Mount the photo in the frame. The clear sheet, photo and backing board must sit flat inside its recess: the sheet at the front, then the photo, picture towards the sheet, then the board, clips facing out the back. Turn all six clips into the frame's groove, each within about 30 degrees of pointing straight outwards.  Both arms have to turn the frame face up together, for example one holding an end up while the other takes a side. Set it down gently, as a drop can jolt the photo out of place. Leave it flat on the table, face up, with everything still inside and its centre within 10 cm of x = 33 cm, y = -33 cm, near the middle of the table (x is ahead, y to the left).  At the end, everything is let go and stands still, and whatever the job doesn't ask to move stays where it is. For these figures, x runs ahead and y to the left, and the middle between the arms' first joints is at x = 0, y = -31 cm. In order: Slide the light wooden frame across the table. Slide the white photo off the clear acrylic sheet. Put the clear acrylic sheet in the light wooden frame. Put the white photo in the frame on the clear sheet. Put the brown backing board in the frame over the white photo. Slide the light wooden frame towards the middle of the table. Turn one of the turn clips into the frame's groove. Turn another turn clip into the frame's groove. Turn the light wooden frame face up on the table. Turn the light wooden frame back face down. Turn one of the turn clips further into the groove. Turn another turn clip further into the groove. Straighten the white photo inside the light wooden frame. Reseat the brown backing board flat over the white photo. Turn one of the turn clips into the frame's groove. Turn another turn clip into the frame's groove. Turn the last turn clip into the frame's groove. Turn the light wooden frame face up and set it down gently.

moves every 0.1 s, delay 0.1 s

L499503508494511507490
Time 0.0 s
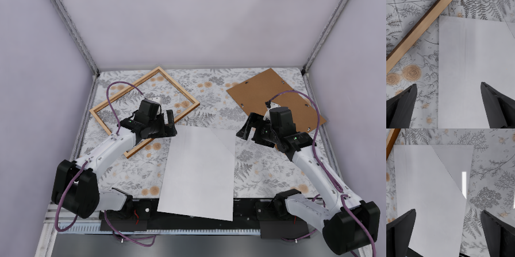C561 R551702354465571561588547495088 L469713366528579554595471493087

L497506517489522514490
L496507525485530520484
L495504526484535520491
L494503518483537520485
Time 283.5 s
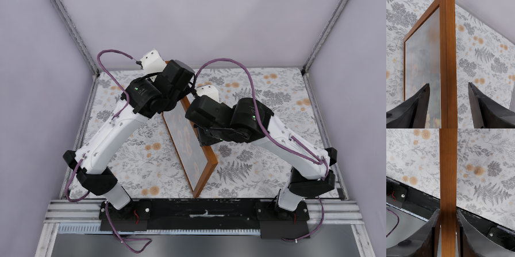C561 R505657331470579553593512535020 L484649372495555583585458533051

hold
hold
R500501498
R500501498
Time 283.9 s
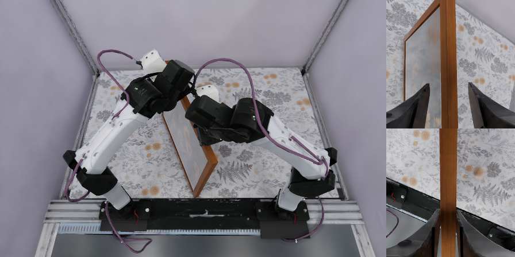C561 R505657332470579553593512535020 L484649372495555583585458533051

R500501498
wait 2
L498504509
R500501498 L497508517499500501500
L498507516
L504510514
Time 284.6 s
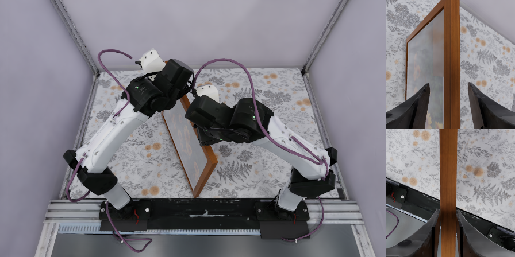C561 R505657332470579553593512535020 L481651375492556583584460536051

L510512510500504499500
L511513509500504499500
L508504506501503498500
L508500505502503497500
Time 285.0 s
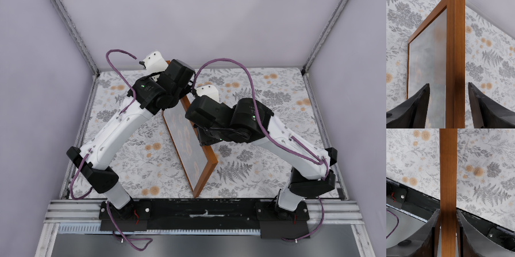C561 R505657332470579553593512535020 L483656378491557581585462536051

L508500503502503497500
L508504502501503498500
L507503501502502498500
L507501501502502497500
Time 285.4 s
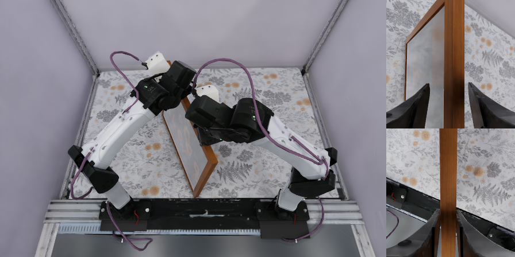C561 R505657332470579553593512535020 L484659379492558581585462536051

L507500501502502497500
L506496500503502497500
L506493499503502497500
L505492498503502497500
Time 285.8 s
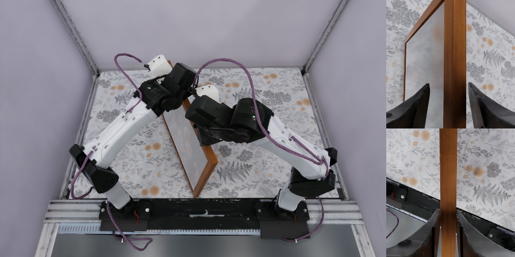C561 R505657332470579553593512535020 L485662380492558581585462536051

L504490498503502497500
L503490498503502497500
L502490498502502497495
L502491497502502498495
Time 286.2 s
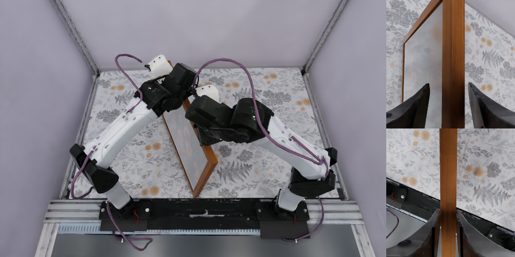C561 R505657332470579553593512535020 L485661380492557582585461535051

L501492497502502498490
L501493497501502498490
L501496498501501499490
L502500499499501500490
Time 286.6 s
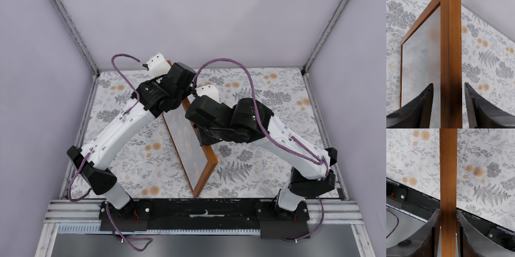C561 R505657332470579553593512535020 L485659379494556583584458534038

L502503500499500501490
L502503500499500501490
L501503500499500501490
L500504500499500502490
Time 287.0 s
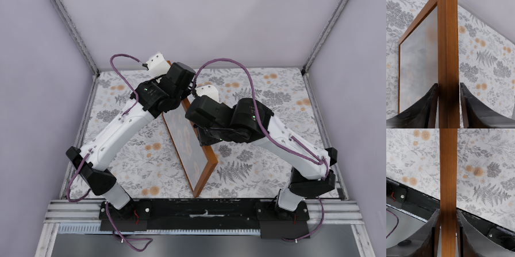C561 R505657332470579553593512535020 L485658379495555583584458533028

L500504500499500502495
L500504500499500501495
L500504500499500501495
L500504500499500501505
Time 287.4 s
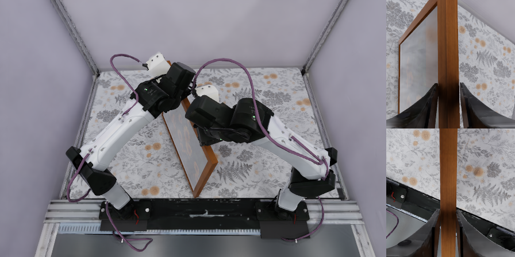C561 R505657332470579553593512535020 L485658379495555583584458533028

L500504500
L500503500
L500503500
L500503500
L500503500
L500503500
L500503500
L500503500
L499503500
L500503500
L499503500
L500503500
L500503500
L500503500
L499503500
L499503500
L499503500
L500503500
L500503500
L499502500
L500503500
L500502500
L500502499
L500502500
L500502500
L500502500
L500502499
L500502499
R500500500500500500517 L500502500
R500500500500500500517 L500502500
R500500500500500500516 L500502500
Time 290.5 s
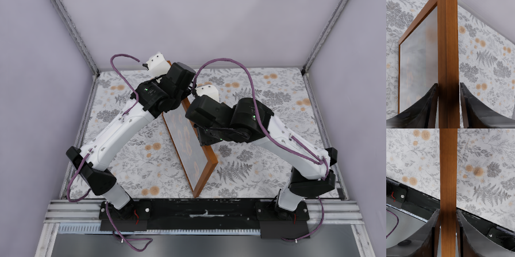C561 R506658331471581551593510536034 L486658379495555583584458533028

R497496503502501502500 L499502499
R494493505503502504500 L498502498
R494493505503502504500 L498502497
R494493505503502504500 L498502497
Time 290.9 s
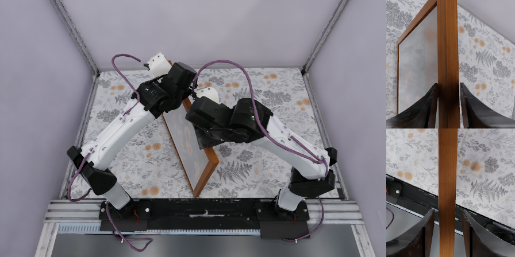C561 R507658330472582550593509536036 L486659380495555583584457533028

R495495504507503506500 L498502498
R496497503511503508500 L498501498
R498501500515504510500 L499501498
R501497497517504513500 L499501498
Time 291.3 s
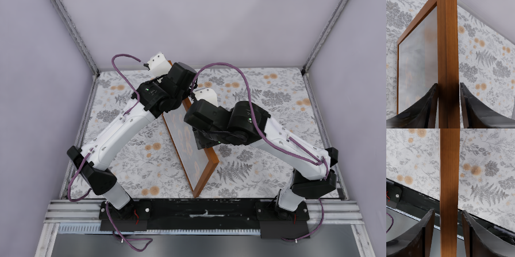C561 R506662331473579555593507536036 L486659380495555583584457533028

R500490499520505517500 L499501498
R499488502521506518500 L499501498
R497488504516505515500 L499501498
R495488506511505511500 L499501498
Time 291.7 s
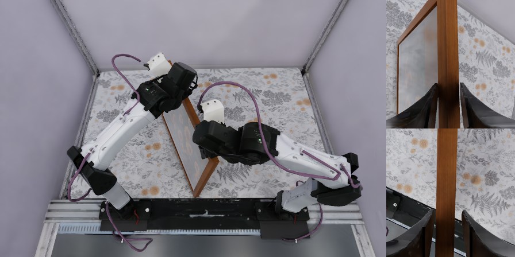C561 R508663328466566567592510537036 L486659380495555584584457533028

R495487507507504508500 L499501498
R498491504504503505500 L499501498
R500494502502502504500 L499501498
R501496500502502503464 L499501498
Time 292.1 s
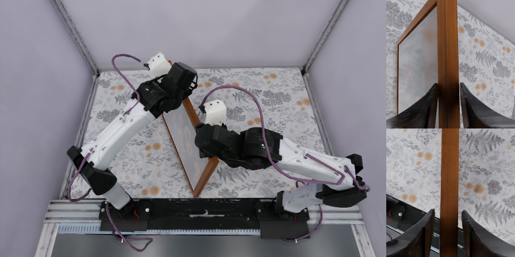C561 R506661330464561570593513536036 L486659380495555584584457533028

R501497500501502502464 L499501498
R502497499501501501476 L498501498
R502497499501500501481 L499501498
R502497499501500500480
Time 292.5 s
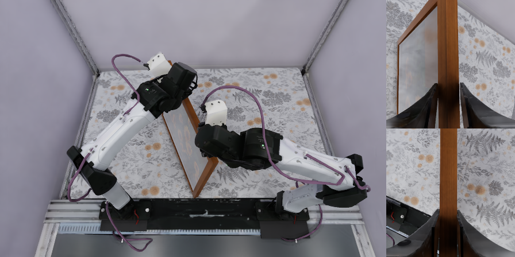C561 R506661330464560571593515534021 L486658380495555584584457533028

R502497499501500500481
R502497499
R502497499
R502497500
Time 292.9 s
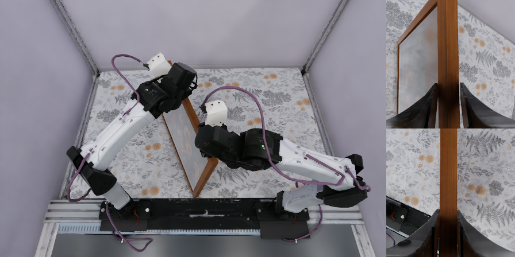C561 R506661330464560571593515534021 L486658379495555584584457532028

R502497500
R502497500
R502497500
R502498500
R502498500
R502498500
R502498500
R502498500
R502498500
R502498501
R502492501501500497490 L500493499501500497500
R503487501501500494490 L501485499502501494500
R504484502502501492490 L504481501503502491500
R502483505503502491490 L505478505505502489500
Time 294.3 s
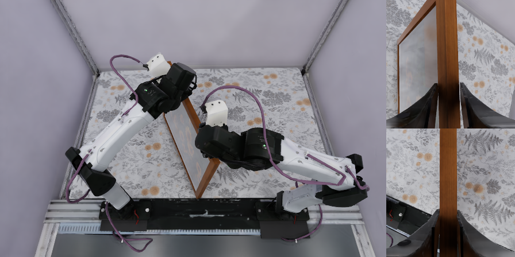C561 R507658329466562571593511535021 L487657378499555583583454532029

R503488510505505492490 L512480512506504489500
R504491513506507491490 L518480518507506488500
R507494518506509492490 L526482523507508489500
R509495521507511492490 L531483528508509489500
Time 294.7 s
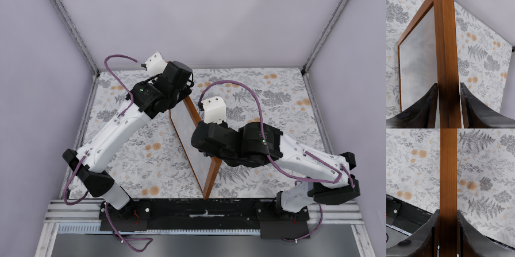C561 R508655329471564571594504534021 L489656378506556583581449529029

R511497524506513494490 L536483531508510491500
R511498526506514495490 L538483532508511493500
R511499527505514497490 L537483533508511495500
R510499528504515498490 L536483532508511496500
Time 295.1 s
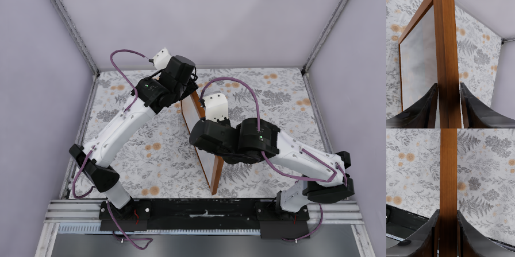C561 R513655332481564575596498526021 L498656383516556581580445522029

R509500528504515499490 L535483531508511496500
R508500529504515500490 L534483531508511496500
R509501529504515500490 L534484530508510496500
R509502529504515500490 L532484529508510497500
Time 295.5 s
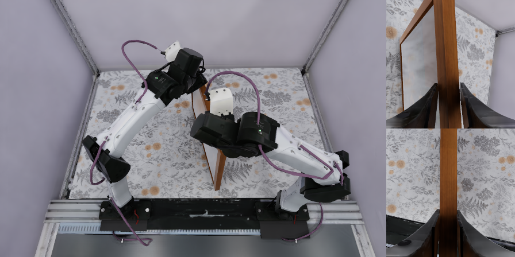C561 R516654337489564576598497517020 L506656389524556579581444515029

R505502524504512500490 L524484524508508497500
R503505522504511499490 L520487522508507497500
R502507521504510499490 L516490519508505497500
R502509522503511499490 L517492520507505497500
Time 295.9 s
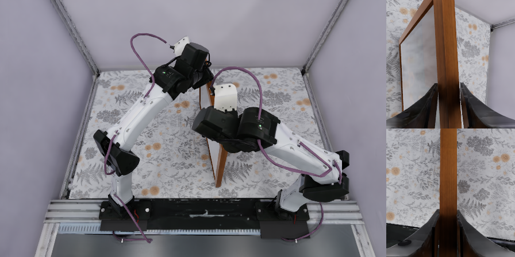C561 R519654339493563577599498511020 L512656393529555578582443509029

R502511521503510499490 L518493520507505497500
R501511520503509498490 L515493518507504497500
R499510517503508498490 L511493516507503498500
R498512515503507498490 L508495514506502498500
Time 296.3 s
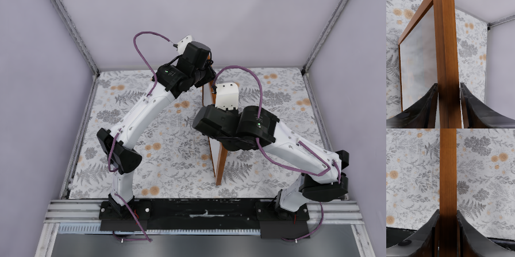C561 R519655341495563577600498508020 L514657394531554578582443507029

R498514515503506498490 L508498513506502498500
R498515515503506498490 L508499514506502498500
R498516514503506499490 L507501512506502498500
R498515512502505500490 L506503510505501498500
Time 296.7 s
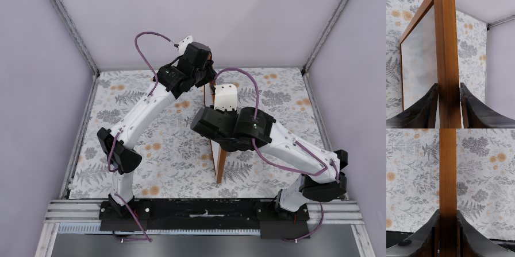C561 R520657342498562578600496506020 L515658395532553579582442505028

R498513511502504501490 L505503509504501498500
R498510511502504501490 L505501509503501498500
R498506511502504501490 L504500509503500499500
R498506511501504501490 L504500509503500499500
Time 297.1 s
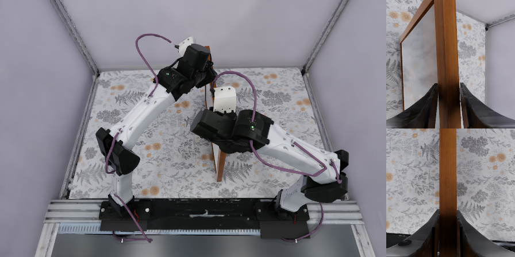C561 R520659342498562578600496506020 L515658395533551579581442504028

R498506511501504501490 L504500509503500499500
R498506511501504501490 L504500509
R498506510501504501490 L504500509
R497506509501504501490 L504500508
R498506508501504500490 L504500507
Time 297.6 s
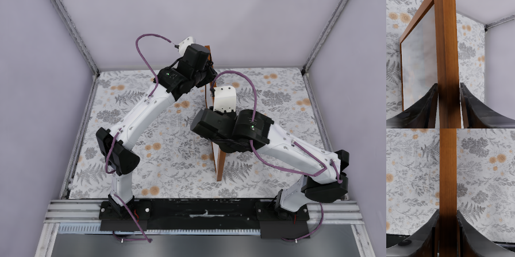C561 R520659343498561579600496506020 L515658396533550580581441503028

R498506506500503500490 L503500505
R498506505 L502500503
R498506504 L501500502
R498506503
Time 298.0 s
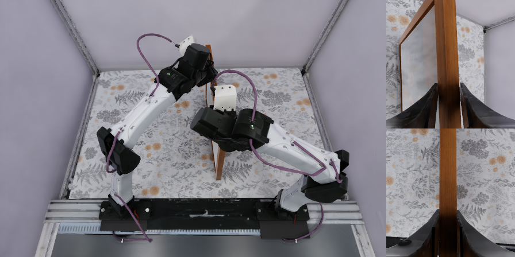C561 R520659344498561579600497505020 L516658397534549580581441503028

R498506503
R498506502
R498505502
R498505502
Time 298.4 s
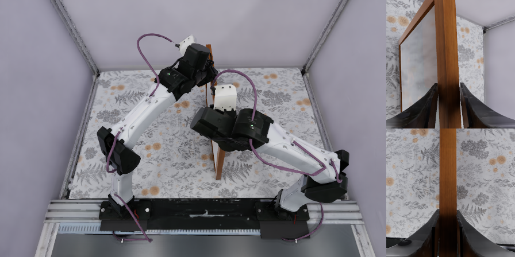C561 R520659344499560580600497504020 L516658398534549580580441502028

R498505501
R498505501
R498505501
R498505500
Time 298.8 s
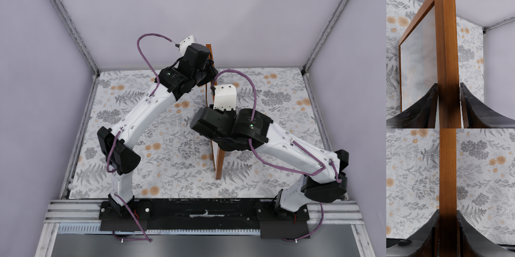C561 R519659344499560580600497504020 L516658398534549581580441502028

R498505500
R498505500
R499505500
R498505500499501499527
R498505500499501499527
R499505500499501499526
R498504492497497499500
R499499489497495500500
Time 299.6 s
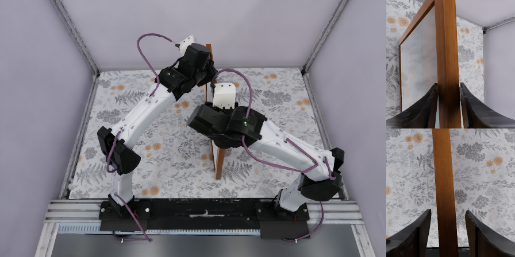C561 R520661348505559581600496497046 L516658398534549581580441502028

R499498489497495500500
R499498489497495500500
R502485484497495503500
R505471479498496506500
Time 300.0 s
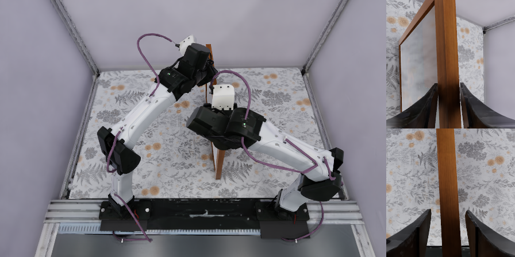C561 R519661346503560580600496500046 L516658398534549581580441502028

R506465480499498507500
R512460479499499510500
R518466478498500508500
R517479483497500505500
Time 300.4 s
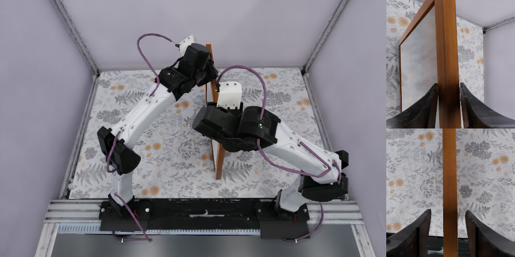C561 R520650340495559580600505503046 L516658398534549581580441502028

R527488484496499504500
R537498487494497503500
R537501489494497503500
R540507492494495503500 L486500500499500499500
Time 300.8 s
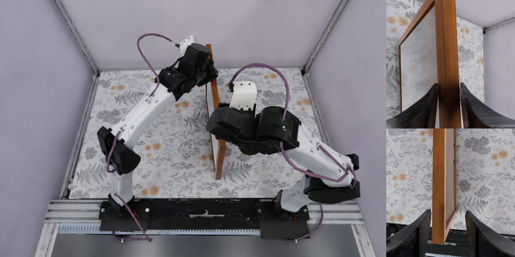C561 R529647335491562578600509505046 L516658398534549581580441502028

R536513495493494502500 L472500500497500498500
R525519498493493500500 L469501499497500498500
R518523501492491500500 L461503499496500498500
R512528504492489499500 L459504499497501499500
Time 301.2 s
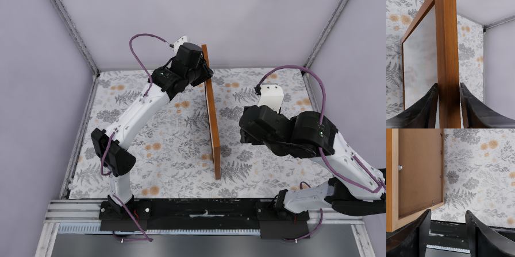C561 R543651333489567574599510506046 L509659397535551578579439504028

R508529505492489499500 L464505499
R508530506493487499495 L463507499498502499500
R507529506493486500495 L465507499499503498500
R505527506494487501500 L471505499500503497500
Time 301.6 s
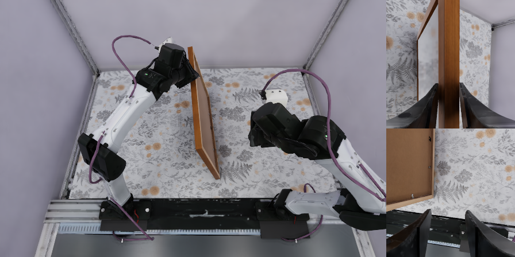C561 R550662333488574566599506511042 L496662397534555576580440508026

R507528508494486501500 L472505499500504497505
R506529508494485501500 L475503499501505496500
R505527508495486501500 L483494497503507494500
R499515507497488502500 L480482498507507490505
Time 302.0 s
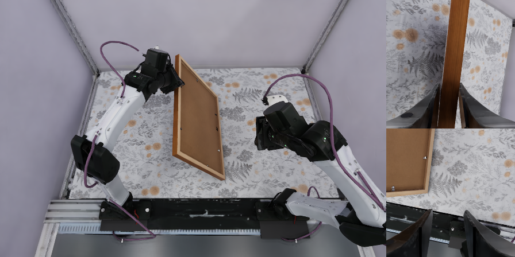C561 R557673334486580558599505516042 L484677396532567567583446515024

R491503507500489503500 L475473500511506489500
R488497507502492504500 L477463505515504488500
R491497507502495503500 L474462508516503488500
R492497507502497503500 L473464512517503487500
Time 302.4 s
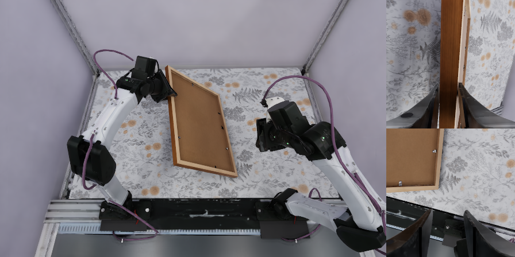C561 R556674334482581555597506523042 L476684392538572558581444516023

R494498507502498503500 L478462512517503488500
R494498506502498502500 L474467513517503486500
R496499505 L473470514517504485500
R498501503 L479469513518504486500
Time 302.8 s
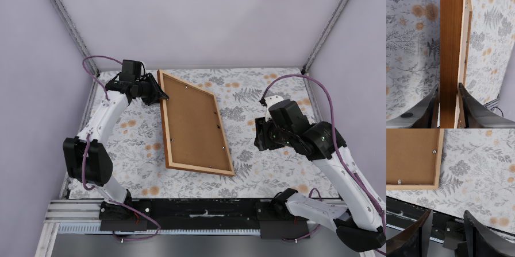C561 R555673335478579557596508526042 L466691391548571552575436517023

R499502501 L477472514517504485500
R500502500 L477475515517505484500
L483473515518505485500
L481478517517505486500
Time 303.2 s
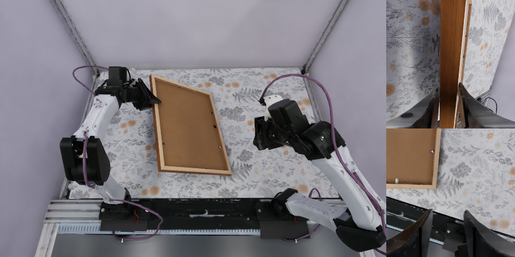C561 R554673336478579557596508526042 L459695390556567550568429519023

L484482518517506487500
L486485518517506487500
L489481517517505490500
L491479516517504492500
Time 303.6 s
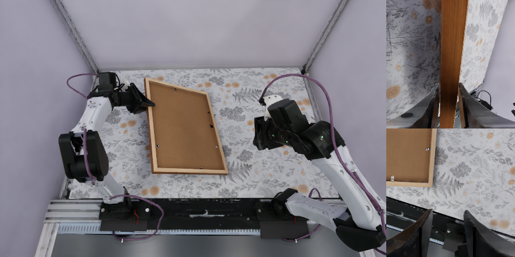C561 R554673336478579557596508526042 L454700390564560547560422518023

L493478516516504494500
L492479516516504494500
L492480516516503495500
L492479516516503496500
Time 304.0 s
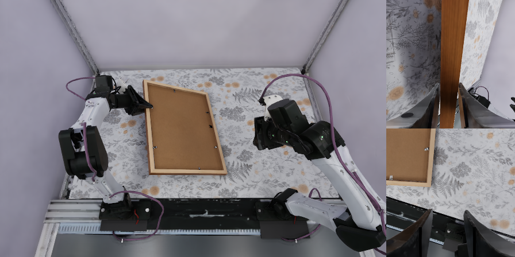C561 R554673336478579557596508526042 L452702391568558545557419516023

L493478515516502496500
L493478515515502497500
L492479515515502497500
L493478515515502497500
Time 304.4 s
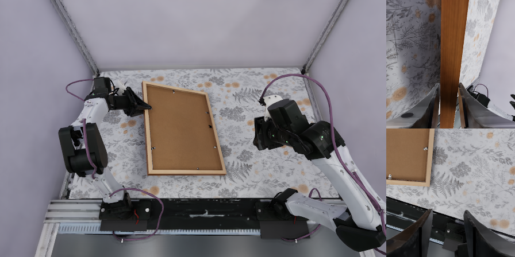C561 R554673336478580557596508526042 L450704391570556544555418516023

L494477515515501497500
L495474515515501498500
L497473515515500499500
L497473515515500499500
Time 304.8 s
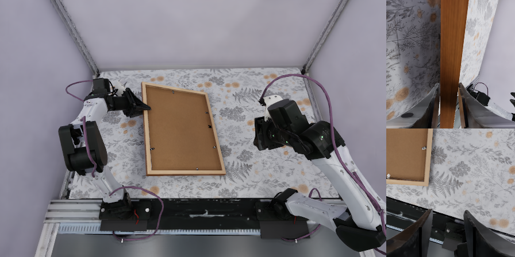C561 R555674336479580556596507526042 L450705391571555543554417515023

L497473515515500499500
L497473515515500499500
L497474514514500499500
L498476513513500500500
L499478511511500500500
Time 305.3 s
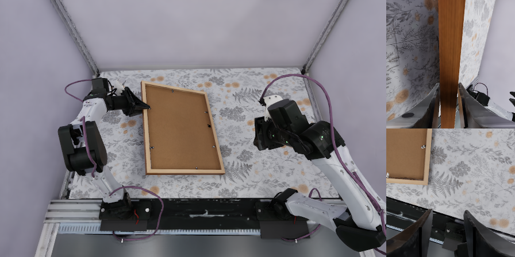C561 R555674336479580556596507526042 L449703392572552546553416511021

L500482509509500501505
L500488508507500501500
L499492507505500501500
L499495506504501501500
